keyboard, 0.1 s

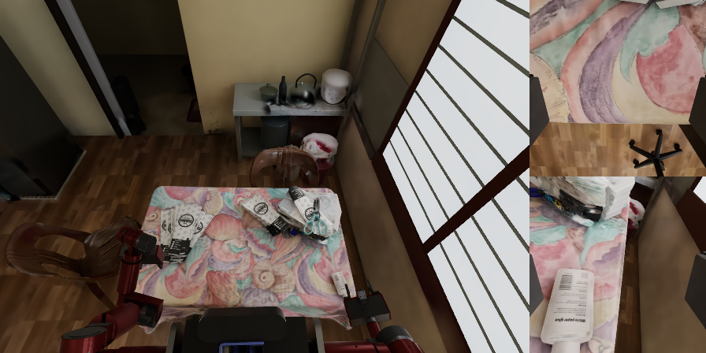R 408 1119 352, 0 36 93, 95 -28 11, 78. L -470 1118 435, 1 100 0, 100 -1 3, 78. Camera 1258, 2 76 64, 100 -2 0

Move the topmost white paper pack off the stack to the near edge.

R> x1 L> d5 f6 w15 x1
